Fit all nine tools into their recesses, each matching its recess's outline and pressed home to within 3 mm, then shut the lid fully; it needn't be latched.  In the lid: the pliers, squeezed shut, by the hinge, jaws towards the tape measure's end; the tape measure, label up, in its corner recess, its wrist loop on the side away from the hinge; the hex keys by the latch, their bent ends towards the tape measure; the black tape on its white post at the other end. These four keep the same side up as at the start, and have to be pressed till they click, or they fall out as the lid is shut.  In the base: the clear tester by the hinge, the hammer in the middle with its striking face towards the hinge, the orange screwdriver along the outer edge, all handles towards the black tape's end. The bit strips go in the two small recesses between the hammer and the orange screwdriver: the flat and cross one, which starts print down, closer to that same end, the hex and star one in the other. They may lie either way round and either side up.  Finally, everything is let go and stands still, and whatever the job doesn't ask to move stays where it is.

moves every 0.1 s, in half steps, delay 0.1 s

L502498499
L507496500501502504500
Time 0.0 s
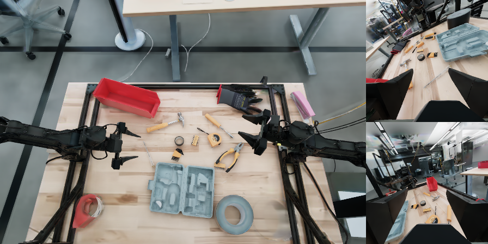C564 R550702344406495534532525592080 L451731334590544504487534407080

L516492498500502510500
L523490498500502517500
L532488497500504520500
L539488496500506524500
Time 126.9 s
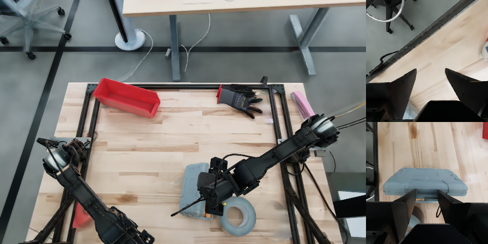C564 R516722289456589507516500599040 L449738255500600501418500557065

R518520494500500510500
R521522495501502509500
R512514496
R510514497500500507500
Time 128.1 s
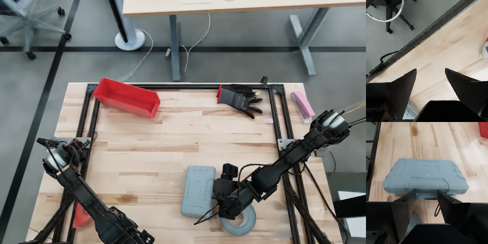C564 R525733287442581510517500599040 L449738255500600501418500557065

R508522497500500507500
R506520498500500507500
R505518496500500507500
R502508499501500504514
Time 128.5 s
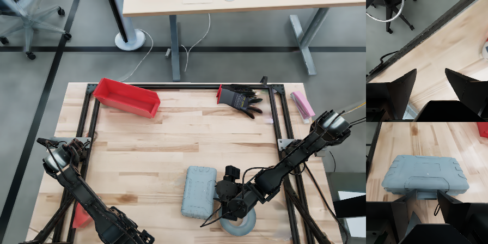C564 R527738287438577511516500599040 L449738255500600501418500557065

R500502500500502503512
R499500498498500501508
hold
hold
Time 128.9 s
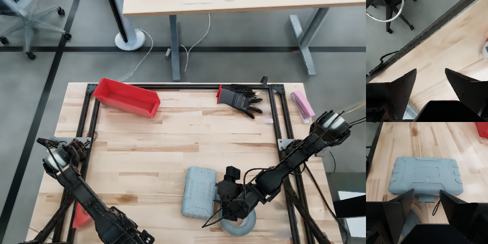C564 R527738287436576511517501599051 L449738255500600501418500557065

hold
R519470496500500500505
R538442495500500500505
R539410496500500500508
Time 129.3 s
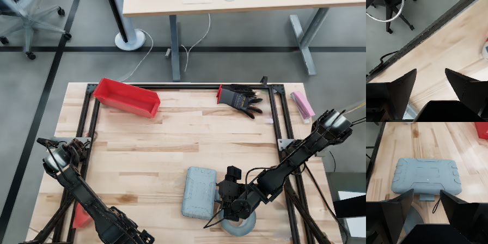C564 R529735286436576510516500599054 L449738255500600501418500557065

R532392499500502500505
R517428500
R506478501
hold
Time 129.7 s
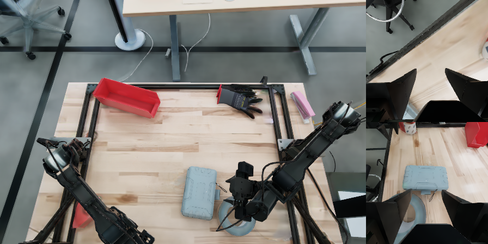C564 R534719285436576511517500598060 L449738255500600501418500557065

hold
hold
hold
hold
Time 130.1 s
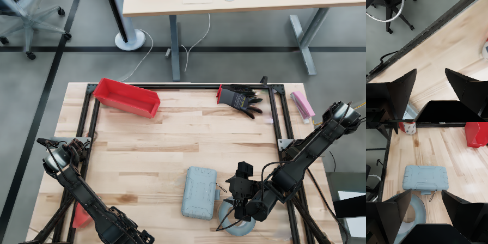C564 R534719286436576511517500598060 L449738255500600501418500557065

hold
hold
hold
hold
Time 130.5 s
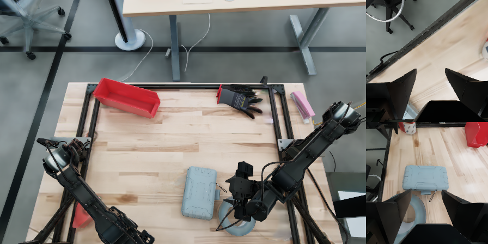C564 R534719286436576511517500598060 L449738255500600501418500557065

hold
hold
hold
hold
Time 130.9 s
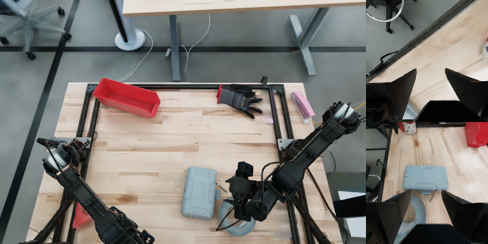C564 R534720286436576511517500598060 L449738255500600501418500557065

done
